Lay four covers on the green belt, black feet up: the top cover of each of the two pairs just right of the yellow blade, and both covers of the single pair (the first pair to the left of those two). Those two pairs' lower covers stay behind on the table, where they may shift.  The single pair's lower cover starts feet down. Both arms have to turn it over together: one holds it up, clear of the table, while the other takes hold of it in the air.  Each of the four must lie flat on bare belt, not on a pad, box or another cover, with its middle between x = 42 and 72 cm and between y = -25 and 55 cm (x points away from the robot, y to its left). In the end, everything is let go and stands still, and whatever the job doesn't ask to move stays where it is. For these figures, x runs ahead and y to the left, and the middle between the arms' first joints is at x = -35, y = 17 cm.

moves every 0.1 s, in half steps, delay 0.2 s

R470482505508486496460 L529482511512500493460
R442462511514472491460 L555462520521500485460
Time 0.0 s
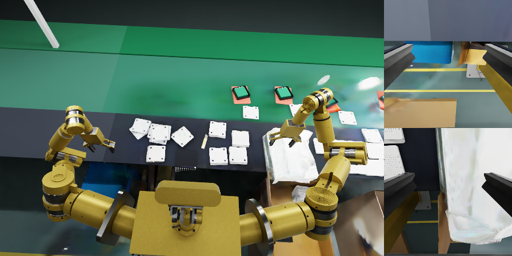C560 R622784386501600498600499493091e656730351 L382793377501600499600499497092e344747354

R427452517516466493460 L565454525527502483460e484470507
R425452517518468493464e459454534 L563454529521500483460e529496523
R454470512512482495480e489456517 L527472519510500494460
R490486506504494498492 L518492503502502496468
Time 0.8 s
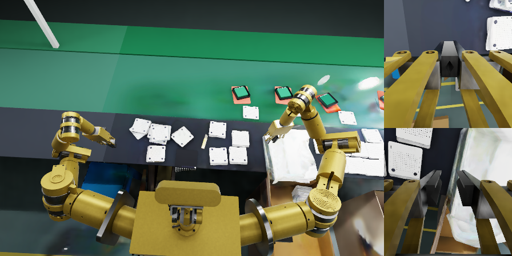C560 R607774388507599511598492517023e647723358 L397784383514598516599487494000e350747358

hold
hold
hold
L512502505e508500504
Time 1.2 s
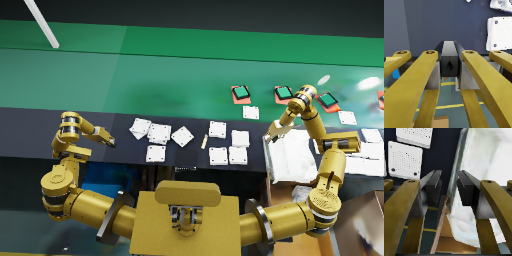C560 R607774388507599511598492517023e648723358 L396784383514598516599487494000e350747358

L549510520500496496500e527502513
L598520538500494492500e549506520
L638528552502494490500e569508527
L667534561508494490500e585510526
L685538568514496489500e601510526
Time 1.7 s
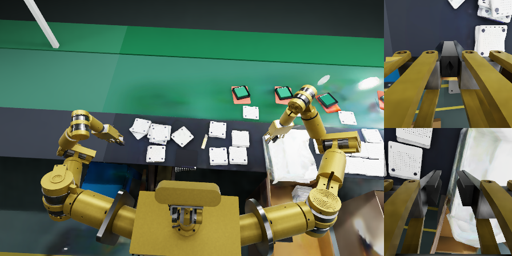C560 R607774388507599511598492517023e648723358 L410787389517597517598483499000e357748360

L691536566520502491500e605508519
L693530559524504493500e609504515
L682520546528508495500e605500509
L662508533528510495500e590498502
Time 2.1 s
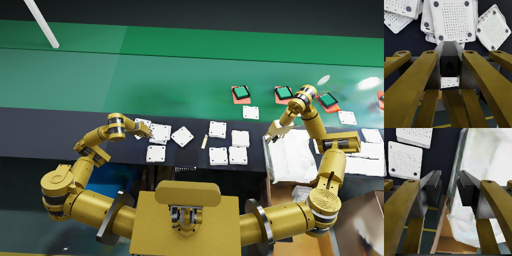C560 R607774388507599511598492517023e648723358 L449793405524592530597475499000e376749365

L623502517522510497500e568498499
L578498507514508497500e544500498
L530498501506504500500e516500497
L506500500
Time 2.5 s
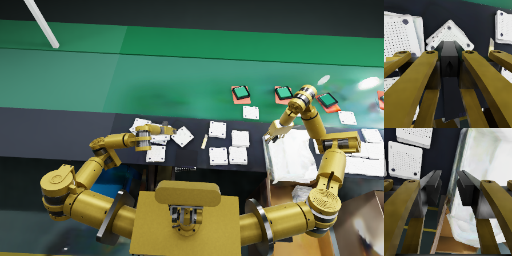C560 R607774388507599511598492517023e648723358 L479795412530584544595472488000e392749366

hold
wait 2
L500530502e493518488
L500588502e481552467
L498604494e478558459
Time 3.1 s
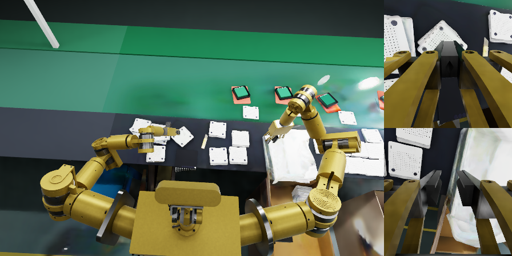C560 R607774388507599511598492517023e648723358 L482795412531583546595472487000e394750365

L492566490e487534477
L496520494
hold
hold
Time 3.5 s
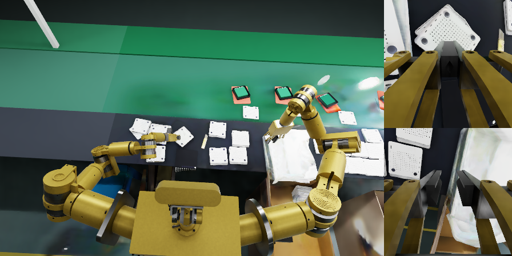C560 R607774388507599511598492517023e648723358 L482810411531584545595472487000e392758360

hold
R494504502e498502500
R480512507500498504500e496508500
R460522512500496510500e496514498
R441534515501494514500e494522498
R423544517499490518500e490528496
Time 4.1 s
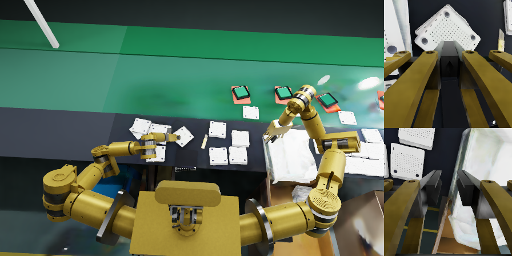C560 R604776390504599511598494517023e647724358 L482810411531584545595472487000e392758360

R407550518499490522500e488534495
R395554515499492526500e488540493
R380558513499490528500e486544491
R372558510499492530500e483548489
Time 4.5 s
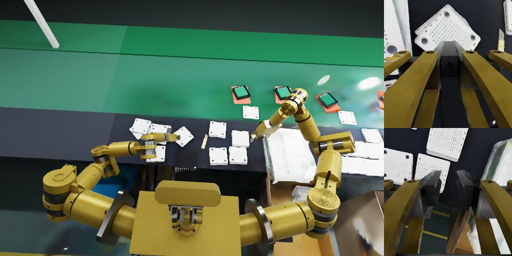C560 R586784395488598512597509523023e645730357 L482810411531584545595472487000e392758360

R364556508500494534500e483552485
R364554506500496536500e485554481
R370548502500498534500e485554479
R370544502500500536500e483554477
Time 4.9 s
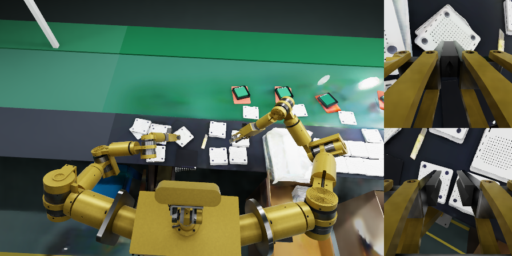C560 R558795399463592513590532528023e642739355 L482810411531584545595472487000e392758360

R376538502500504536500e483554473
R388534503500506534500e485552471
R400530502497508532500e485550471
R412528506497512530500e485548469
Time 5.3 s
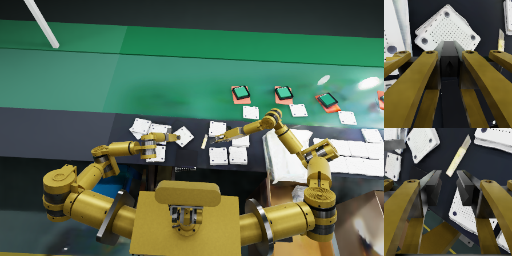C560 R530802401440578515579555528023e639750350 L482810411531584545595472487000e392758360

R426524507499512528500e488544466
R436522507499512526500e488542466
R450522508499514522500e491536468
R462520508499514518500e491532472
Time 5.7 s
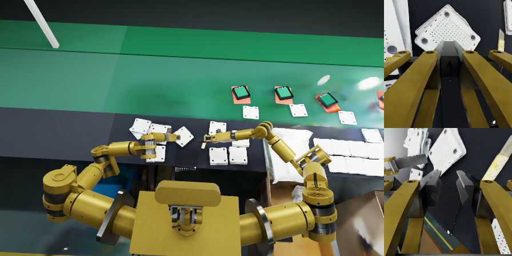C560 R512805405425563521566572522023e636759344 L482810411531584545595472487000e392758360

R472518505499510514500e493526476
R480514505501510512500e493520480
R488512503500508508500e497514484
R494510498e496508492
